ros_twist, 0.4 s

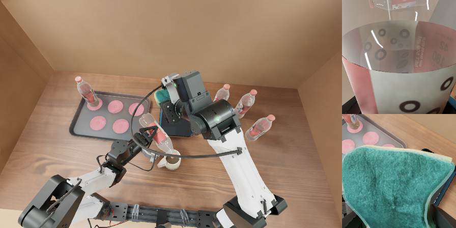R 340 -3 390, 55 41 -73, 59 -80 -1, 57. L 324 65 177, 78 -62 -12, -1 18 -98, 62. Camera 26 -20 895, 48 2 -88, 8 -100 2

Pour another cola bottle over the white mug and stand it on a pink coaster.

right_twist: {linear: {x: 0.000, y: 0.000, z: 0.000}, angular: {x: 0.00, y: 0.00, z: 0.00}}
right_gripper: {position: 0.030}
left_twist: {linear: {x: -0.001, y: 0.001, z: 0.000}, angular: {x: 0.00, y: 0.00, z: -0.01}}
left_gripper: {position: 0.050}
